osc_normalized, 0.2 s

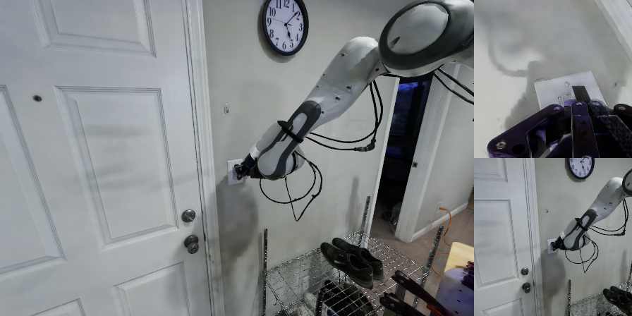R 769 109 169, 69 9 -72, 13 96 25, 0. Camera 144 555 470, 79 -55 -26, -58 -81 -3

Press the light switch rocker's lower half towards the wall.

[0.022, -0.004, 0.000, 0.000, 0.000, 0.000, 0.99]
